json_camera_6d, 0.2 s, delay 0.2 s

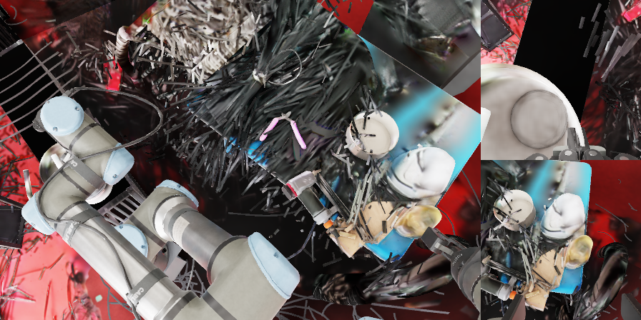R 417 164 765, 24 -13 96, 86 49 -15, 87. L -408 -28 1046, -23 17 96, 59 -76 27, 3. Camera 1697, 0 -31 -95
{"right": {"position": [0.417, 0.164, 0.765], "rotation": [0.455, -0.860, -0.229, 0.857, 0.493, -0.150], "gripper": 0.087}, "left": {"position": [-0.408, -0.028, 1.046], "rotation": [-0.776, -0.627, -0.073, 0.590, -0.761, 0.271], "gripper": 0.003}}

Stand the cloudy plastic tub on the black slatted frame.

{"right": {"position": [0.417, 0.164, 0.765], "rotation": [0.455, -0.860, -0.229, 0.857, 0.493, -0.150], "gripper": 0.087}, "left": {"position": [-0.408, -0.026, 1.051], "rotation": [-0.778, -0.625, -0.068, 0.589, -0.762, 0.270], "gripper": 0.000}}
